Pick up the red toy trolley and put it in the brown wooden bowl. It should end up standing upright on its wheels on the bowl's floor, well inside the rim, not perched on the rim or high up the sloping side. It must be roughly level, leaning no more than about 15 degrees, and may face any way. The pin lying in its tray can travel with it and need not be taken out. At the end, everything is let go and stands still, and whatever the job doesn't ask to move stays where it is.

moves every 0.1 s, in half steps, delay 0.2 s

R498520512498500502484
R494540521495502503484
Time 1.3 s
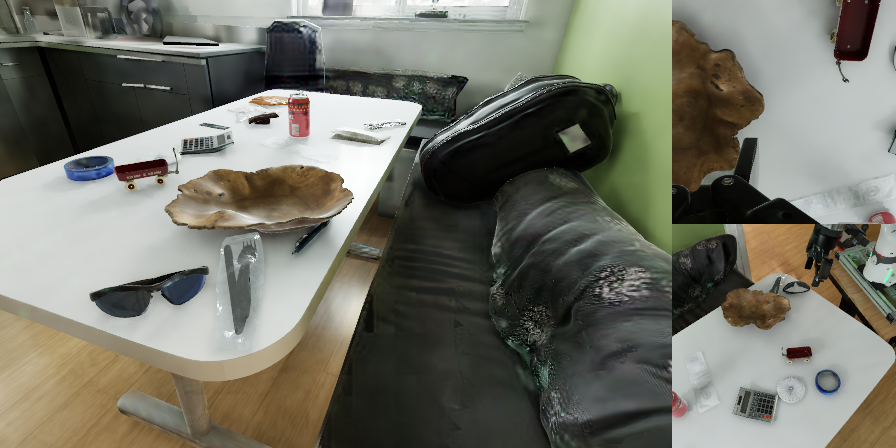C531 R410498394513597521440491579088e355398278

R492566535493502505486
R491580549493504505500
R496584556491504505500
R500584561491504505500
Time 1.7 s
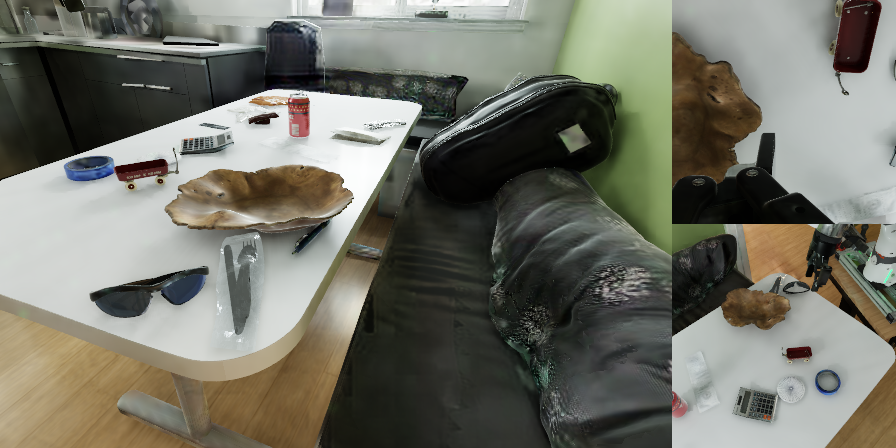C531 R408504395511598518440492579072e357398281

R501584565491504507500
R503580565493506507500
R503582565493506507500
R501584563493506507500
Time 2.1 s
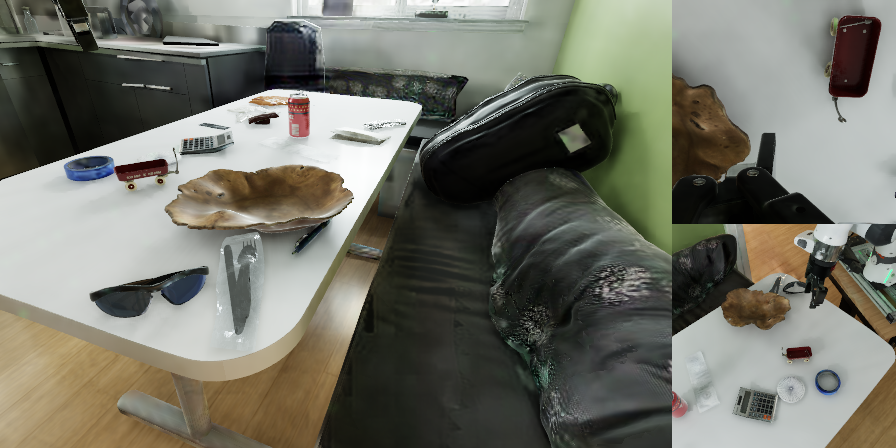C531 R406517401509599513441494580072e365399293

R502582561493504505500
R500586559493504505500
R500588559493506505500
R498586557493506507500
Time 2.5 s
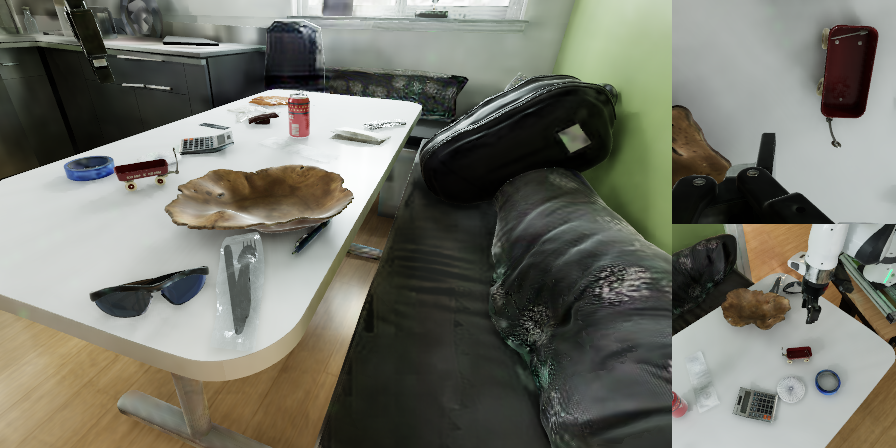C531 R405529407506599509442496581072e374402305

R497588552493506507500
R500582549493504505500
R503574541493504503500
R506562538496504501500
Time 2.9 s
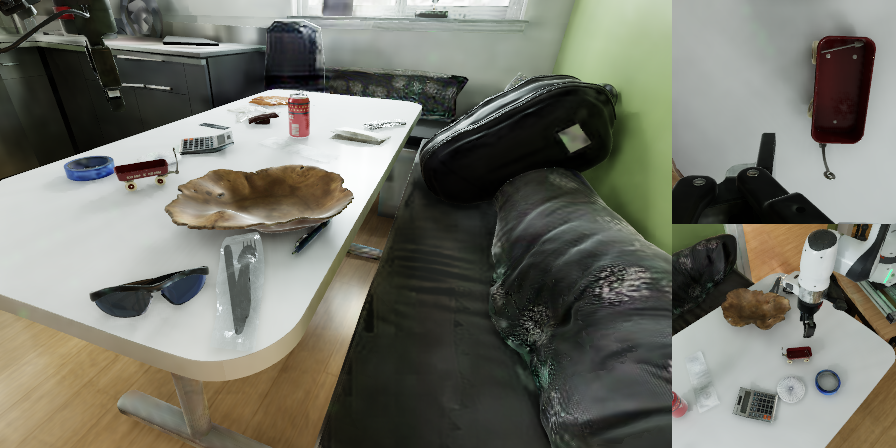C531 R404542412502600504444498583072e383408315

R507544532
R508534526
R508528522500502498500
R509524518
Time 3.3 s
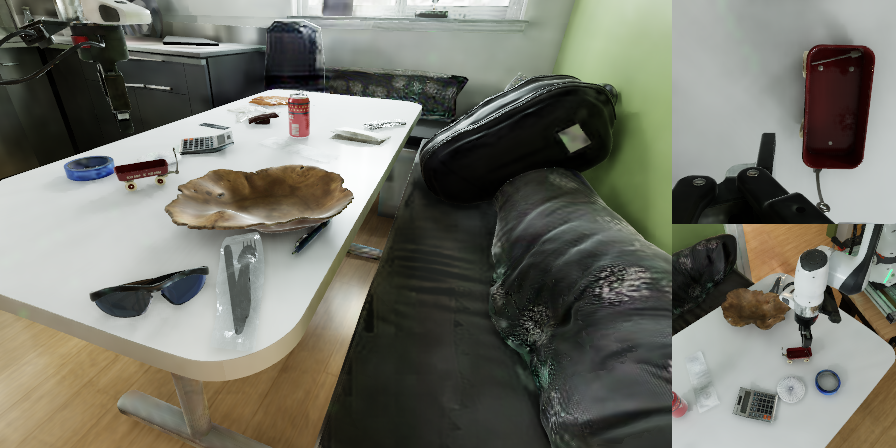C531 R403551415500600501444499583072e387414322

R509522516
R509520516500502498500
R509520516
R507520516
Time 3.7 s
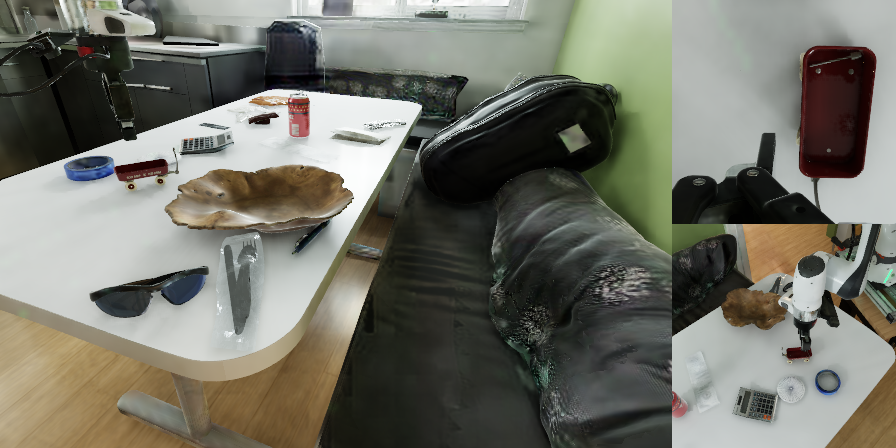C531 R403555416499600500444499583072e389416325

R507518516
R508512514
R508506514
R510502512
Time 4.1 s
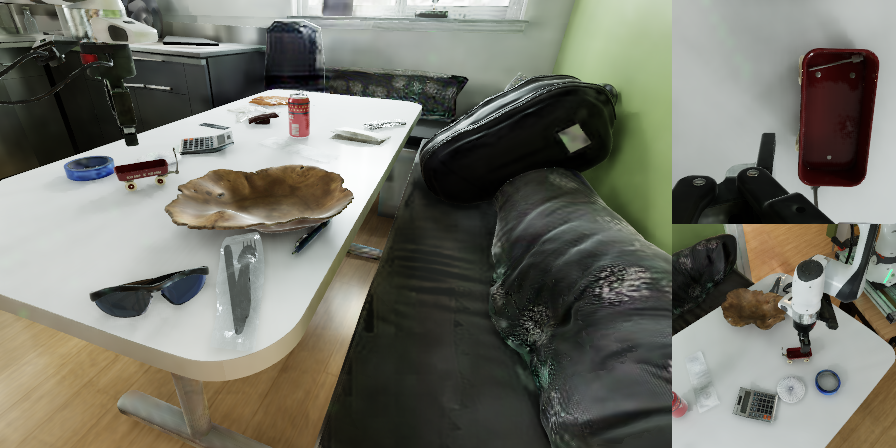C531 R403558416498600500444499583072e390417326

R510500512
R510500512
R507500509
R505500507
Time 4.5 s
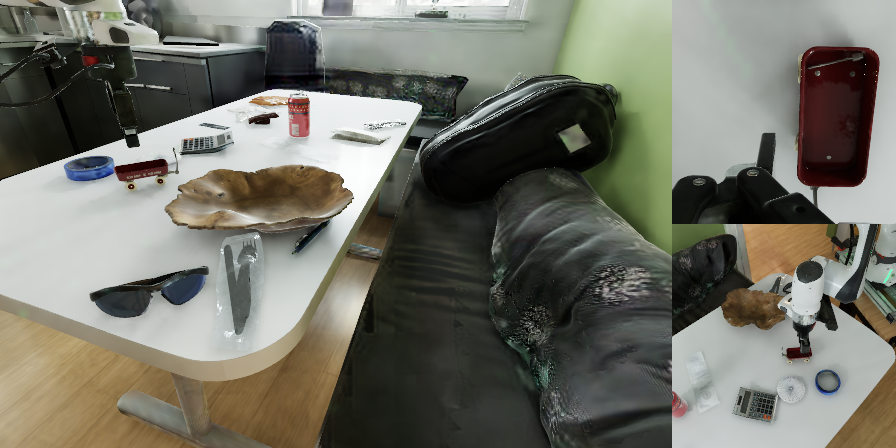C531 R404558417499600500445499583072e390418327

R501502504
hold
hold
hold
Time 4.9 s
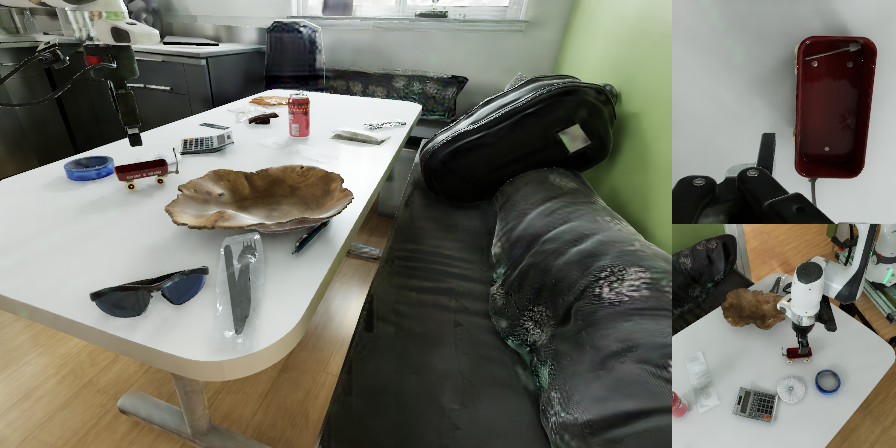C531 R404558418500600501445499584072e390418328

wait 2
R500520500
R497540504
R497556504
R497562504
R497556506
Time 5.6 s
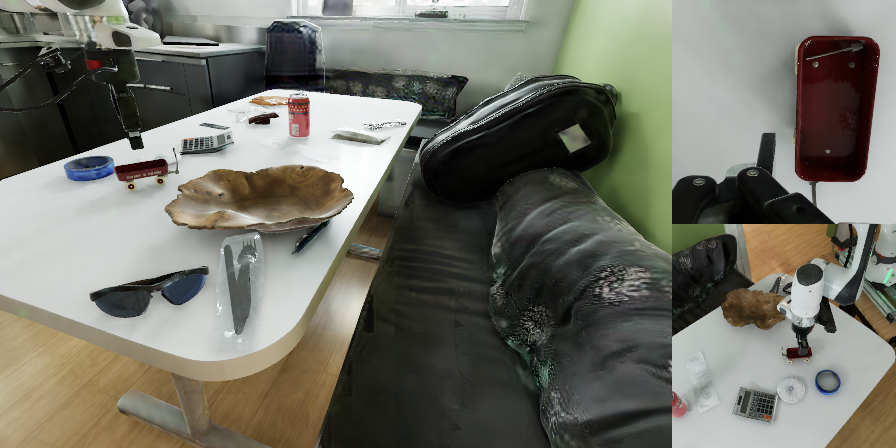C531 R404561418500600501445500584072e390420329

R499546506
R501534506
R501522506
R501518504
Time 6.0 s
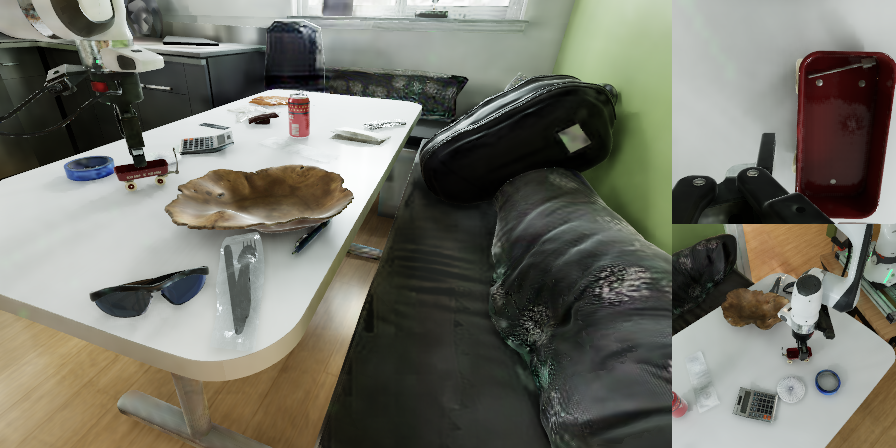C531 R404569418500600501445500583072e392424333

R501516504
R502518502
R500520502
R500516502
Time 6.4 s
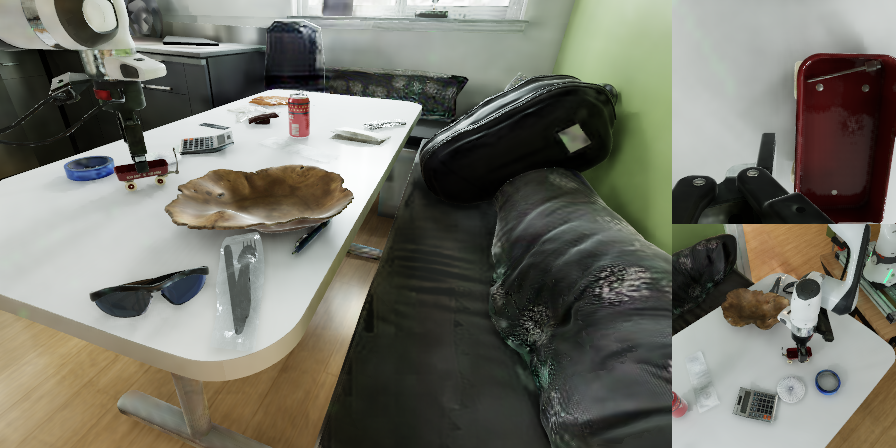C531 R404572418500600501445500583072e393426335

R500510502
R500504502
hold
hold
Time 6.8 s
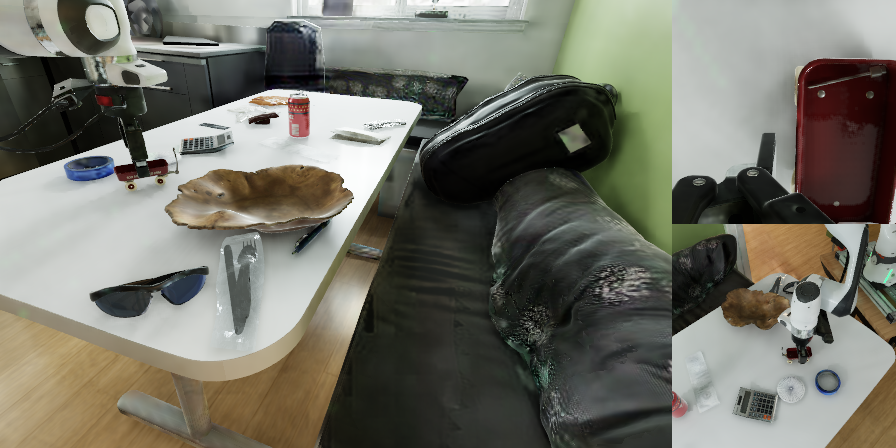C531 R404574418500600501445500583072e393428336

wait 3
R500500498498498500460
R500500498498498500460
R500500498498498500460
R500500498498500500460
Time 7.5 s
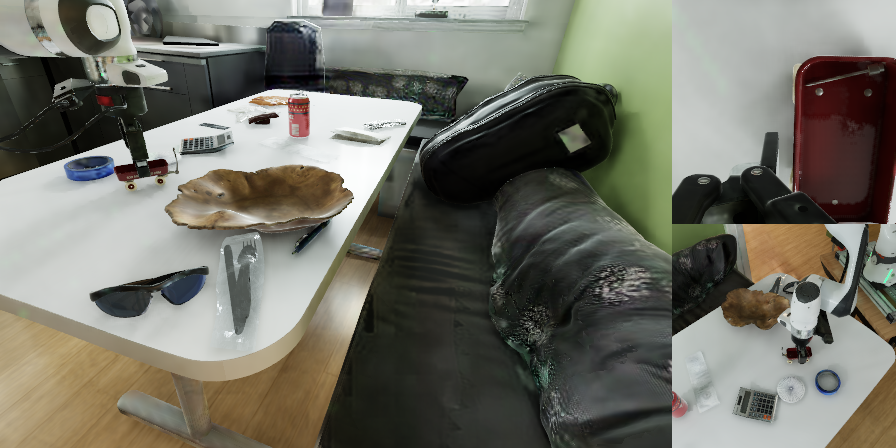C531 R404574419500600501445499583064e393428336

R500500498498500500460
R500500498498500502460
R500500498498500502460
hold
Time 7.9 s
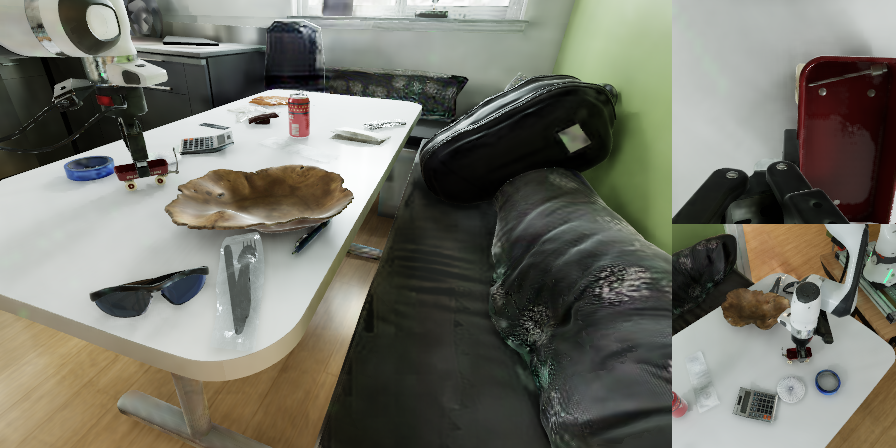C531 R404574419500600501445500583051e393428336

hold
hold
hold
R498480498
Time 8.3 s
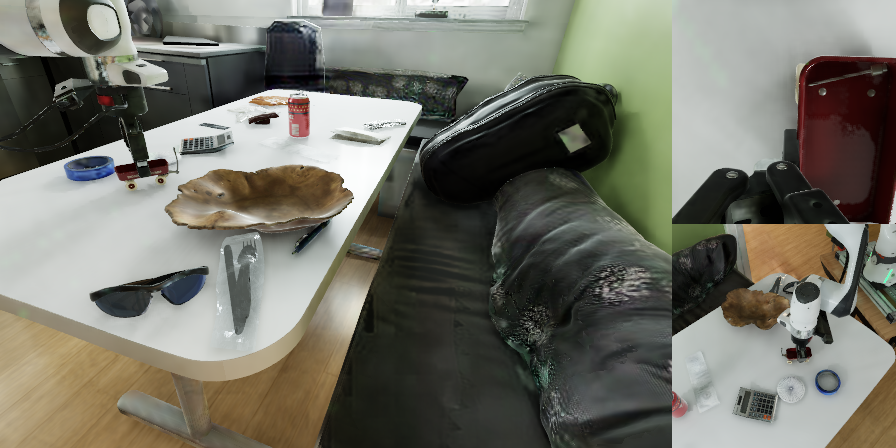C531 R404574419500600500445500583051e393428336

R498458500
R505414497502502502490
R514370492502504500490
R547356474502508500490
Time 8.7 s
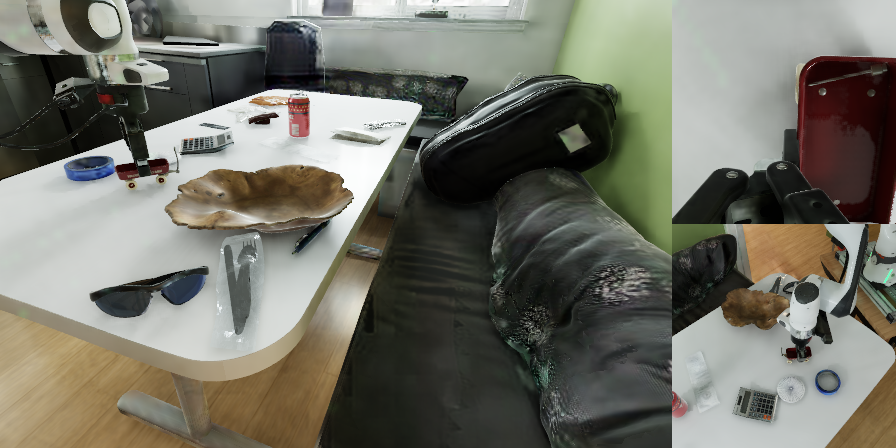C531 R404573419500600499445501584051e393427335

R575358456500512500490
R589398440500512500490
R591438433500512500490
R583470433502512500490
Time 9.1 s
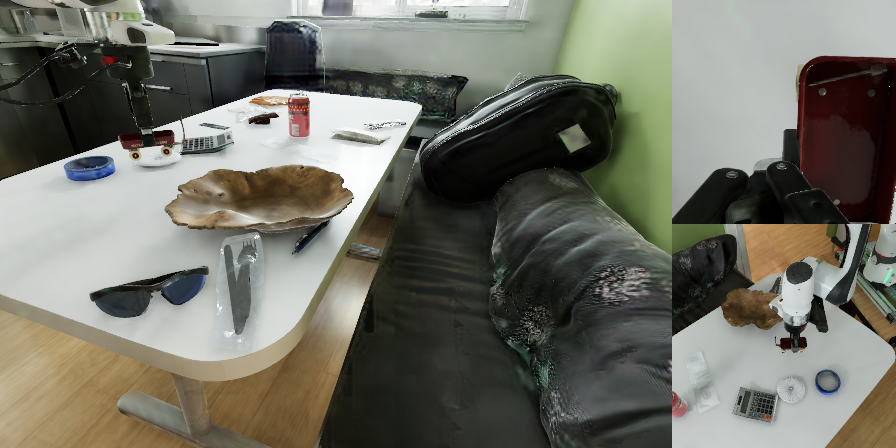C531 R412556419500600500450500586051e392420328

R552488448502508502490
R551492454502506502490
R556488457502508500490
R571488455502508500490
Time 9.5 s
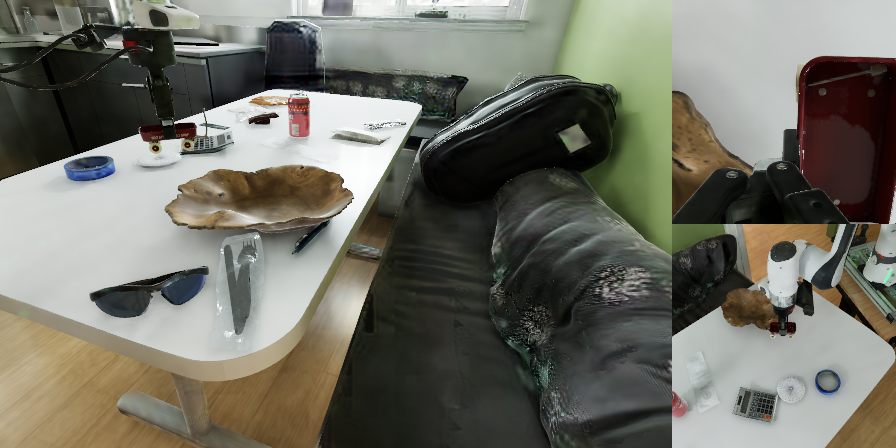C531 R426552412500600499455501589051e394417323

R557486461502506500490
R563486462504508501490
R567484465504508501490
R577484465504510501490
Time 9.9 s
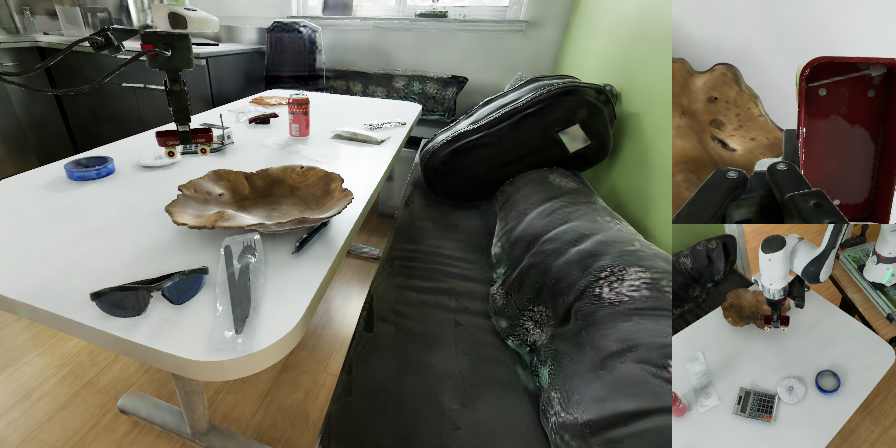C531 R436552407500600498459501591051e397417321

R562484472504506499490
R566486473504508501490
R568488473504508501490
R578490471502510500490
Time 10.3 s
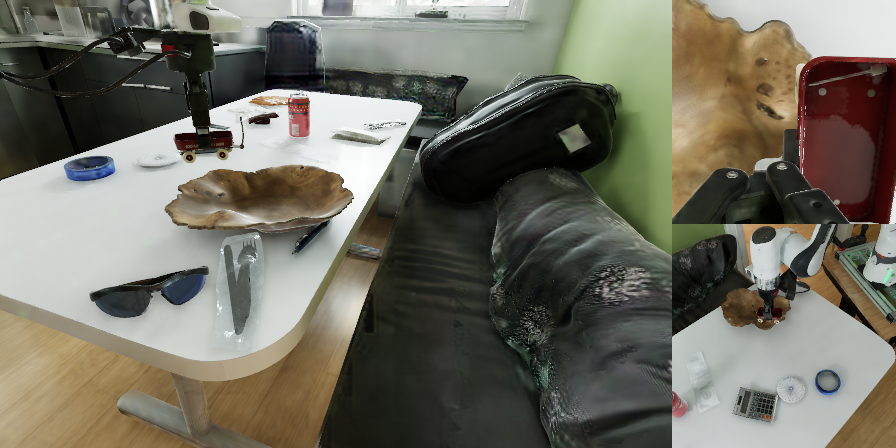C531 R446552401500600499464501593051e399417319

R563492476502506500490
R567498477502506502490
R571502478504508503490
R582506474504510503490
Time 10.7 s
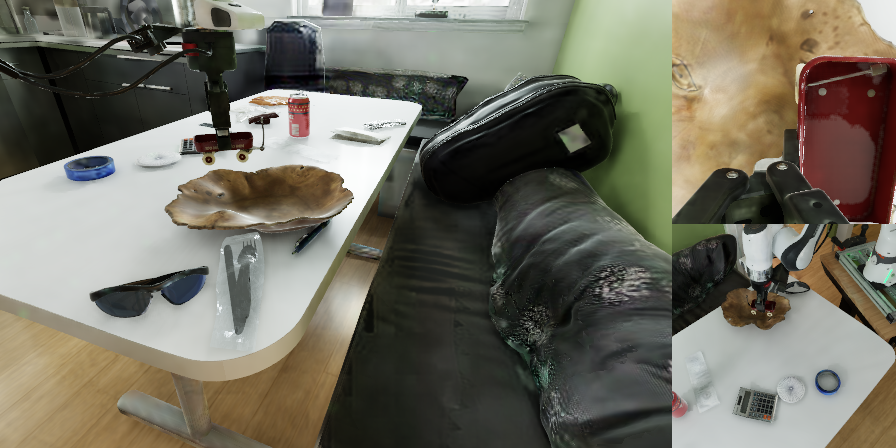C531 R457550397501600499468501595051e402417317

R567504479502508502490
R562522480502508502490
R555534485502506502490
R551540488504506503490
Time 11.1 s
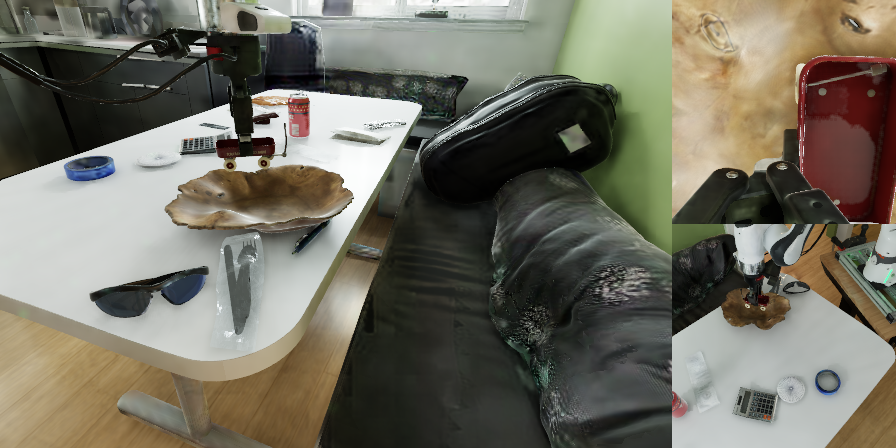C531 R467551392501600499473501596051e405419317

R548540490504506501490
R539530497504504501490
R530528503506504499490
R521524510506502499490
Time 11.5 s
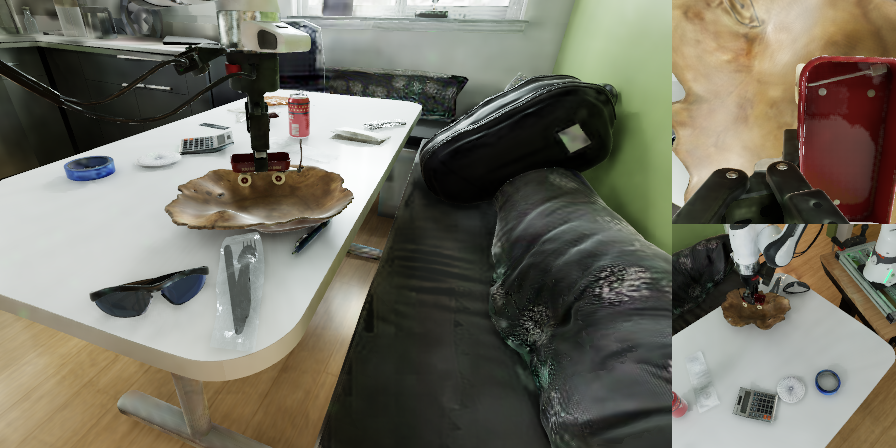C531 R474557388499600498477502597051e410423318

R514524511507502497490
R514522511507500497490
R515520509507502497490
R515518509507502497490
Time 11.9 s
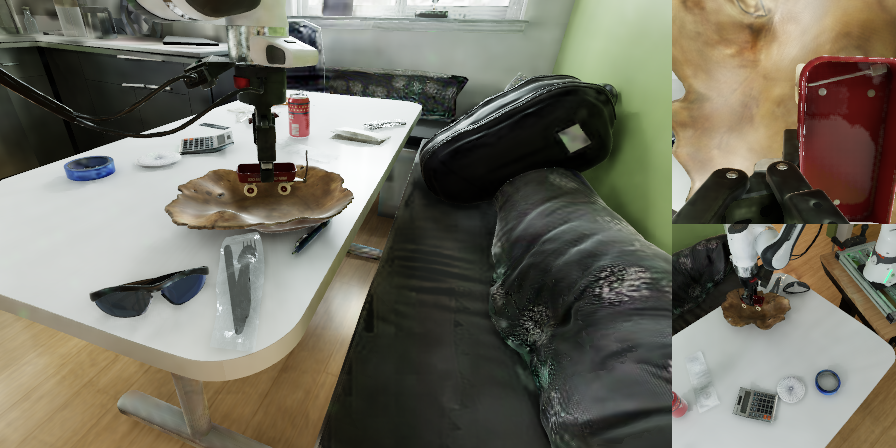C531 R475561388499600497478502597051e412425319

R515518509507502497490
R515516509507502497490
R513512508507500497490
R512506510507500497490
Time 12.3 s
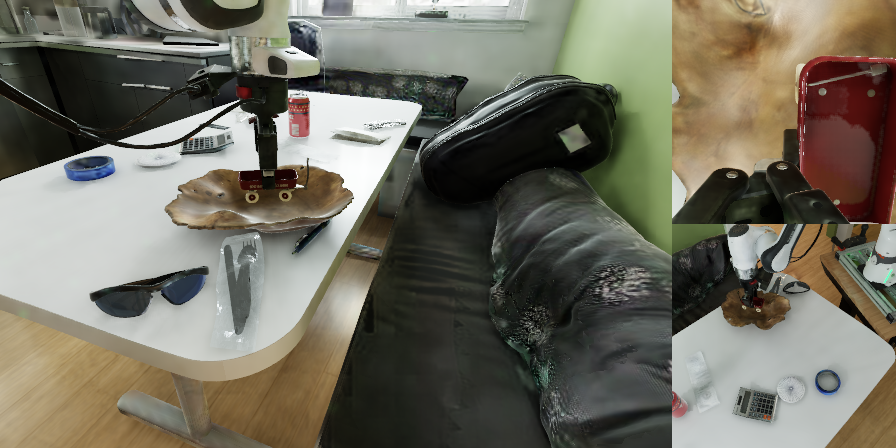C531 R476564388498600498478502598051e413427320

R512502510507500497490
R512498510507500497490
R511498508505500497490
R511498508505500497490
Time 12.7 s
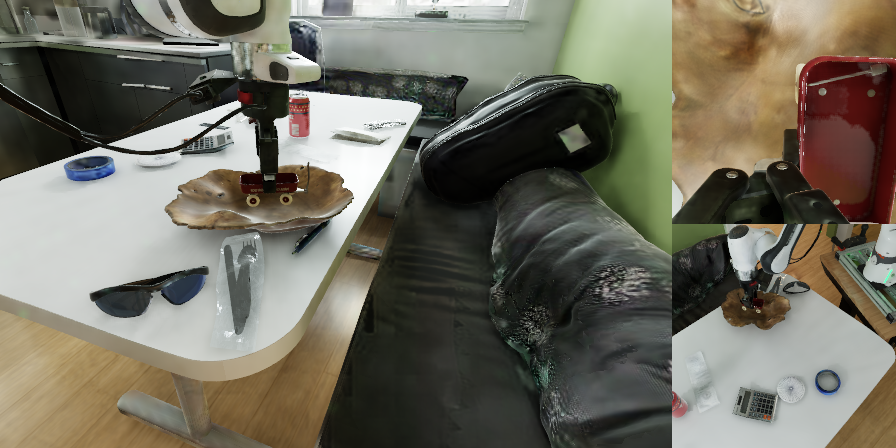C531 R476565388498600498478502598051e414428320

R507498505
R505500505
hold
hold
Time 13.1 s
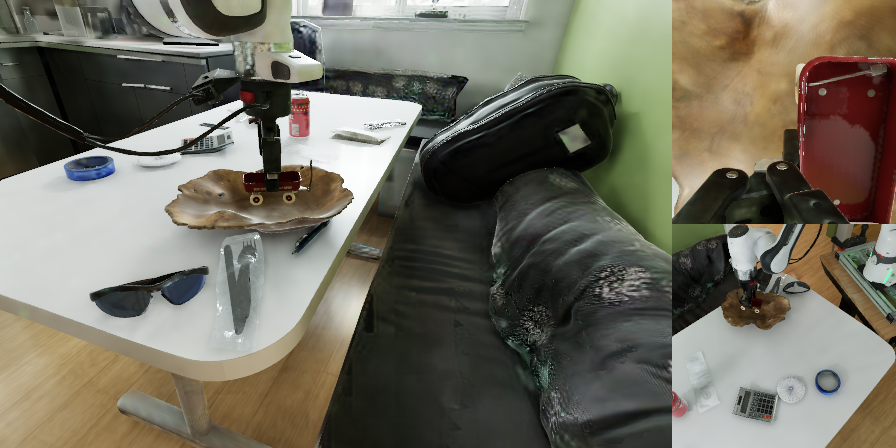C531 R477565389499600499479501598051e414428320

hold
hold
hold
hold
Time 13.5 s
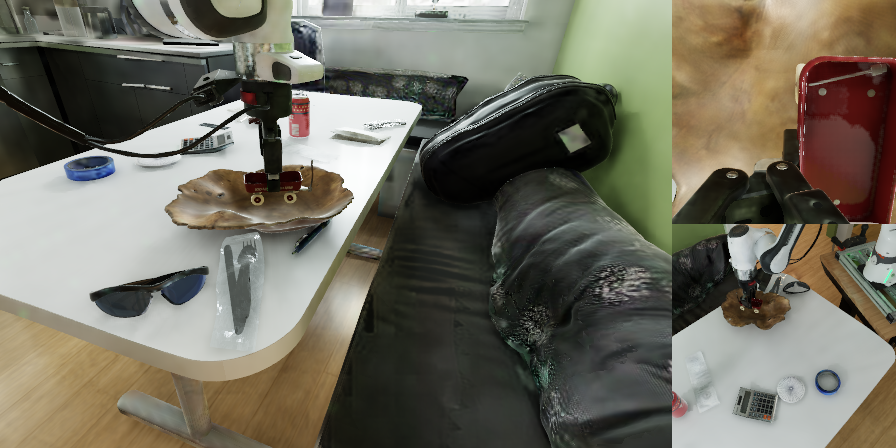C531 R478565389500600500478500598051e414428320

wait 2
R500506498
R498514498
R498522500
R498524500
R500524500
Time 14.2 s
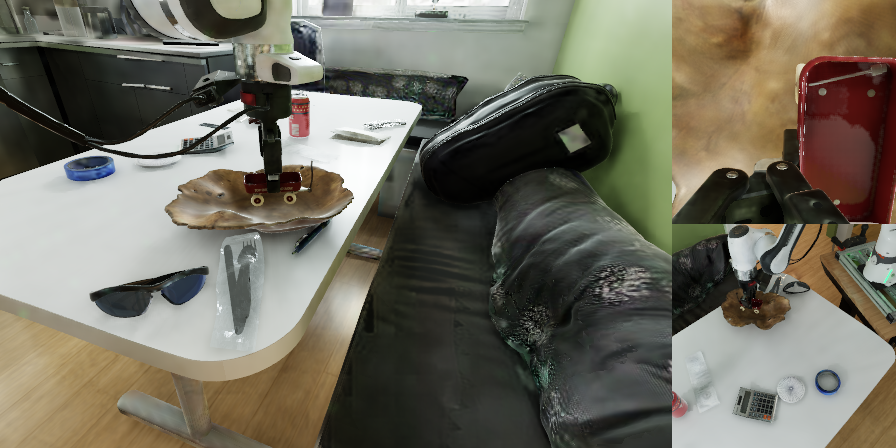C531 R478566389500600500478500598051e414429320

R500522500
R502520502
R504516503
R504514503
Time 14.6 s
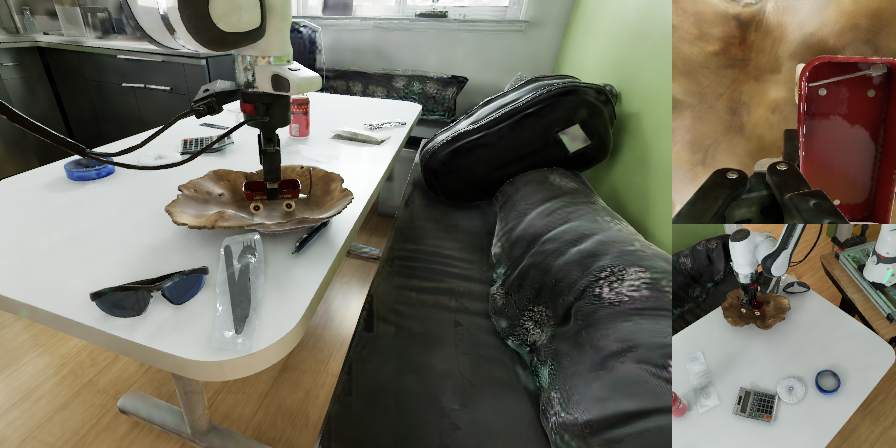C531 R477569389499600500478500598051e415430321

R504510503
R504506503
R502504502
R502504502
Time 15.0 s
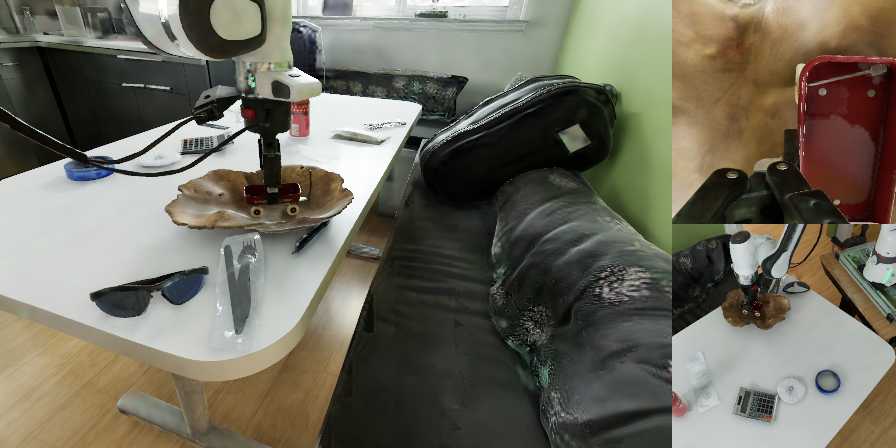C531 R477571389499600500478500598051e416431322

R502504502
hold
hold
hold
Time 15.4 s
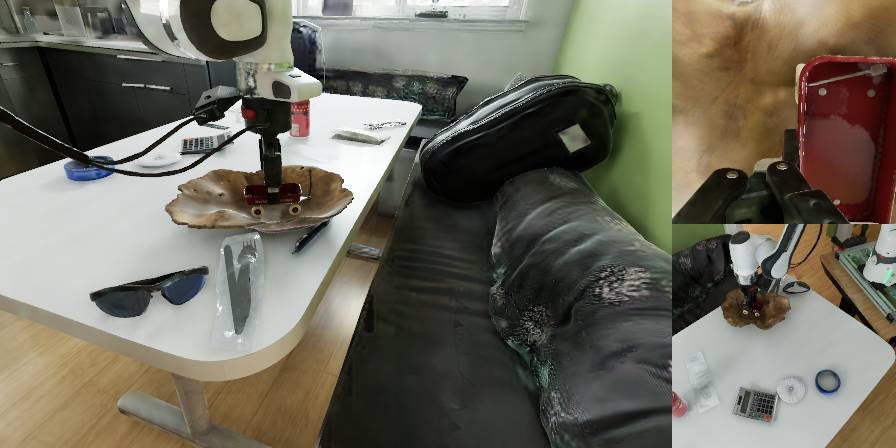C531 R477571389499600500478500598051e416432322

hold
hold
hold
hold
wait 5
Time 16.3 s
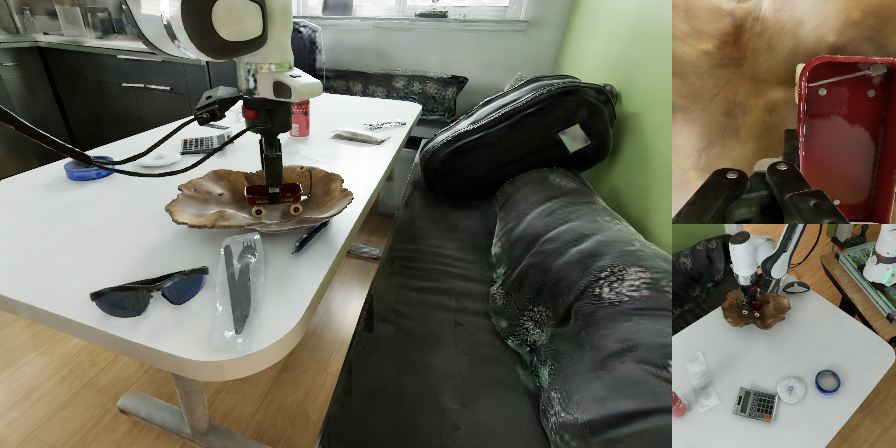C531 R478571389500600500478500598051e416432322

R498502498500502500522
R498502498500502500522
R498502498500502500522
R500498500500502500514
R504492503502500498505
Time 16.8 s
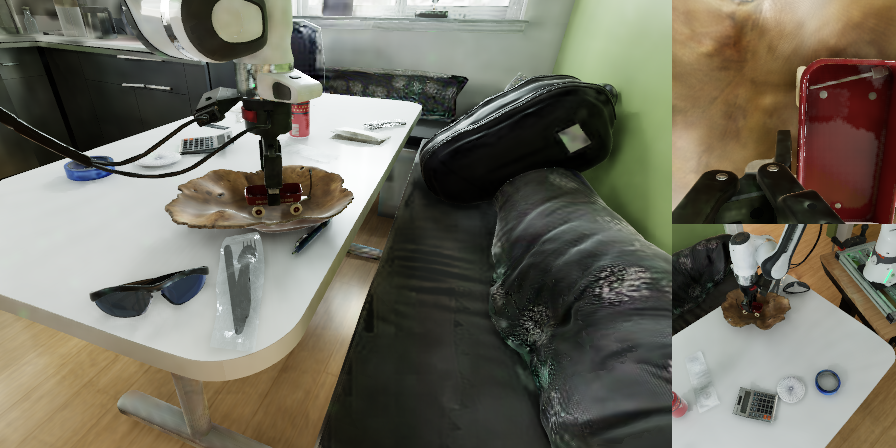C531 R477572389499600500478500598062e416432322

R506486503
R504488501
R500490498
R499492496
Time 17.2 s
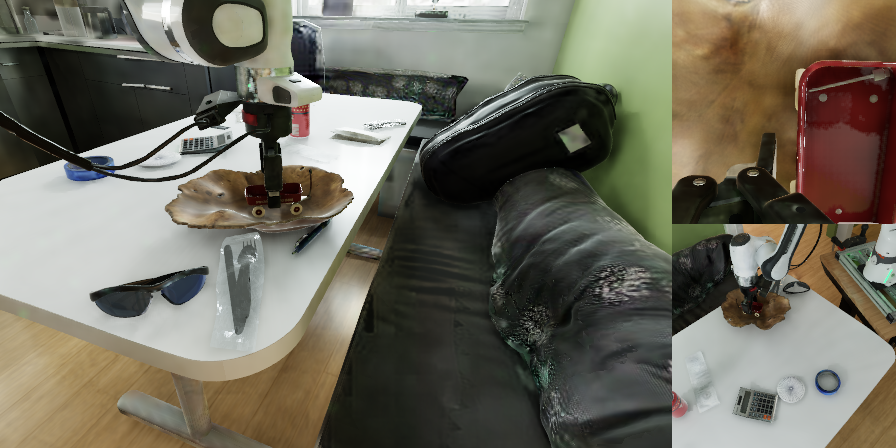C531 R478573389500600500479500598072e416433322

R497492495
R497492495
R497494495
R495472493
R495452493
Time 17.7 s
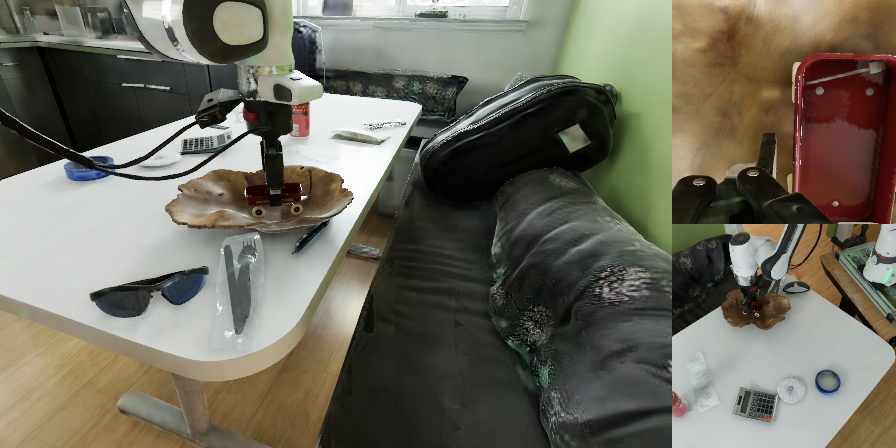C531 R478572390500600501479499598072e416432322

R493410493
R488376490
R482366489
R478368488497500506500
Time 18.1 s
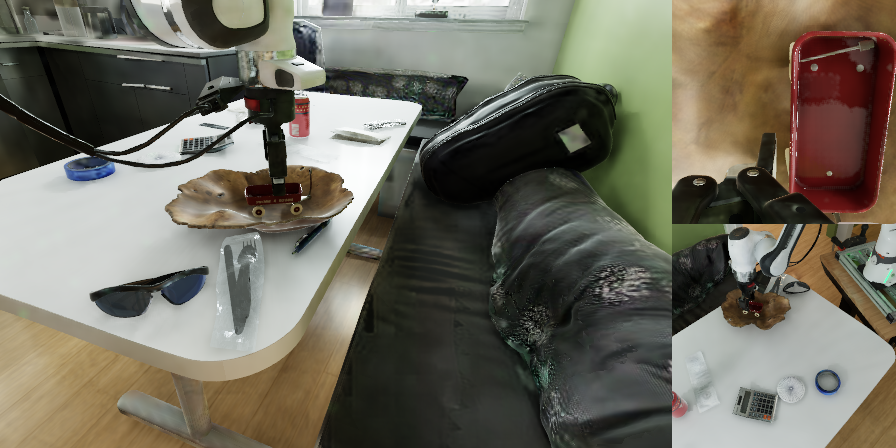C531 R480565390502600501479499598072e414429321

R474412487499500506500
R473456489499500508500
R473490489499500508500
R477508492500500510500
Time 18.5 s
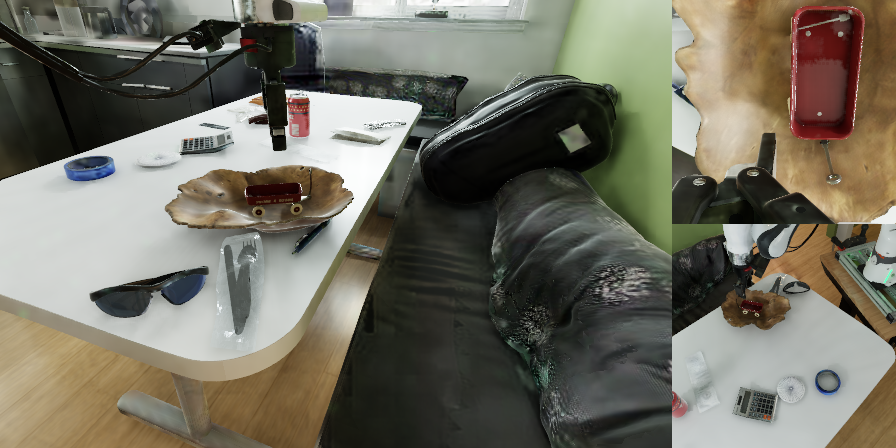C531 R481546390504600500479500598072e408420316

R479512494500500510500
R482508499501500508500
R488504500501498506500
R491502503
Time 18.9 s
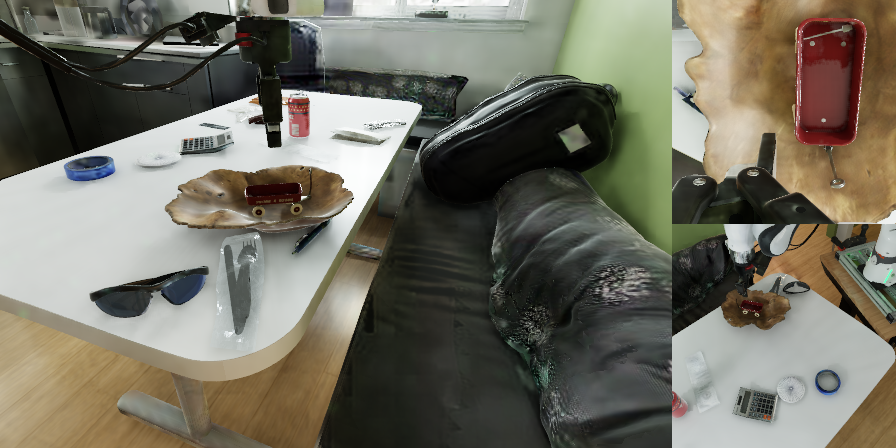C531 R479546389502600500479501598072e407419315

R496500501
hold
hold
hold
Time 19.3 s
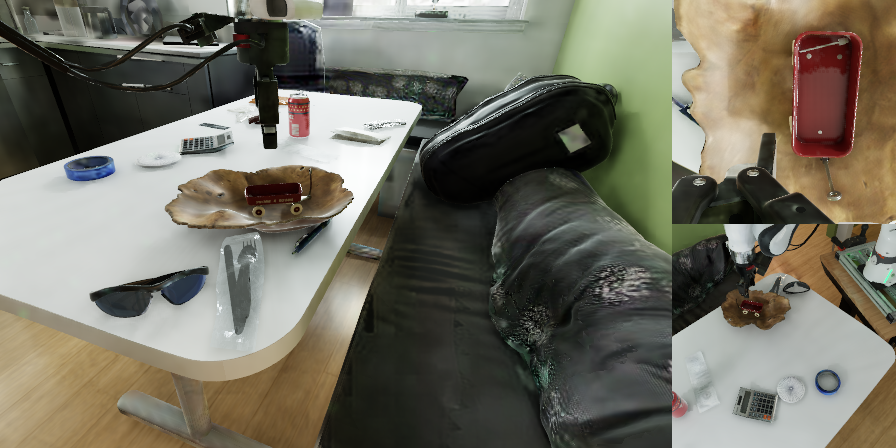C531 R477546389500600500479500598072e407419315

hold
hold
hold
hold
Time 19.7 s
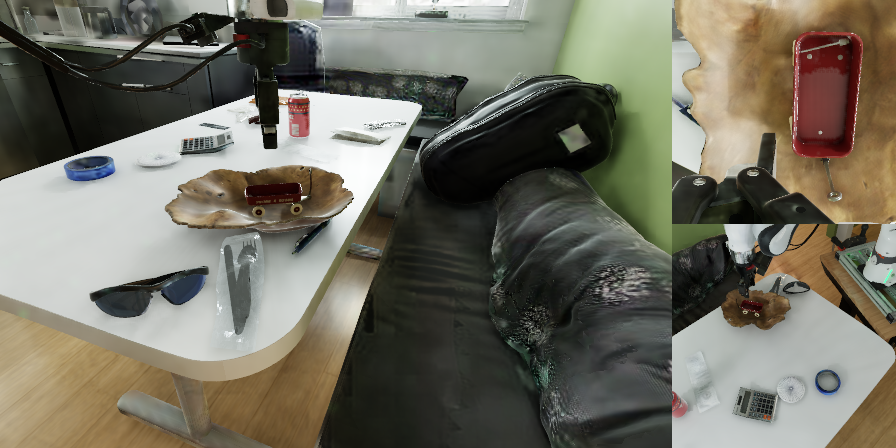C531 R477546389500600500478500598072e407419315

hold
hold
hold
hold
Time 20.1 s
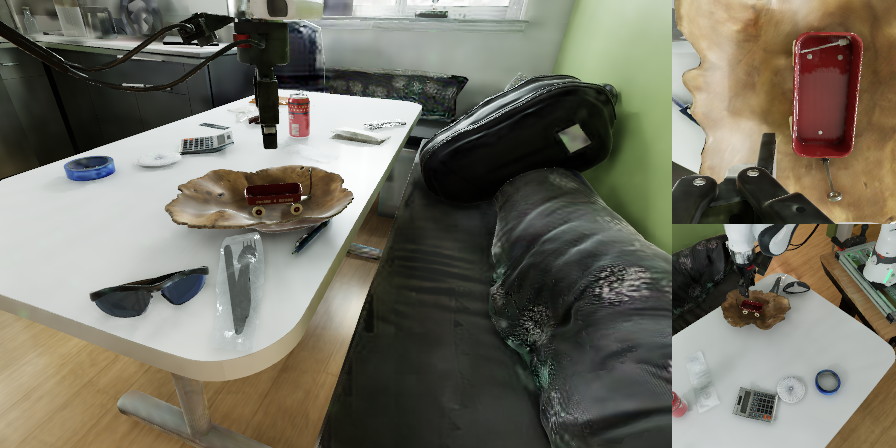C531 R477546389500600500478500598072e407419315

hold
hold
hold
hold
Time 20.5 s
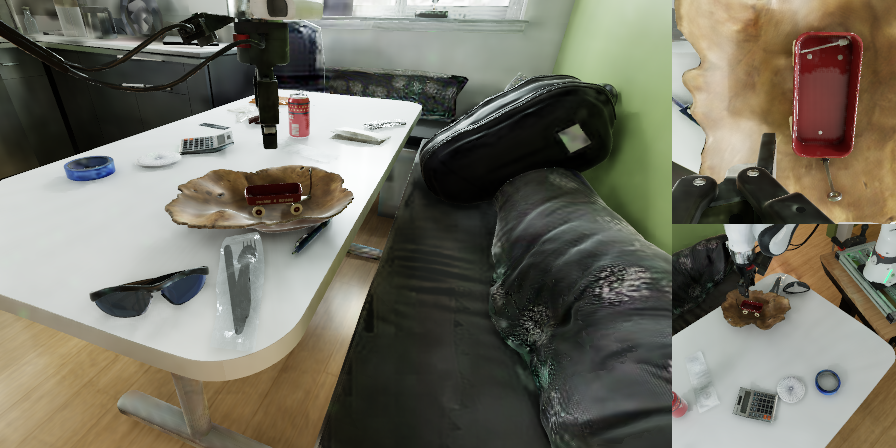C531 R477546389500600500478500598072e407419315

done
